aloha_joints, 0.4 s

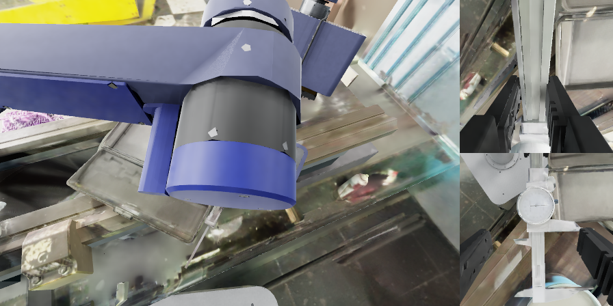R joints 43 78 14 -62 109 105 -92, 581 -122 202, -31 23 -92, 54 84 3, 56. L joints -53 104 -3 -86 -91 87 112, 494 -62 142, 18 -11 -98, 53 85 1, 14. Base. Head -6 60. Camera 330 -9 491, 50 -10 -86, -9 -99 7
[-0.922, 1.814, -0.058, -1.498, -1.590, 1.518, 1.952, 0.18, 0.756, 1.364, 0.246, -1.081, 1.911, 1.828, -1.602, 0.68, 0.000, 0.000, 0.000, -0.105, 1.048]

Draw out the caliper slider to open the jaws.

[-0.922, 1.814, -0.058, -1.498, -1.590, 1.518, 1.952, 0.00, 0.755, 1.364, 0.246, -1.081, 1.911, 1.828, -1.601, 0.68, 0.002, -0.003, 0.041, -0.103, 1.047]
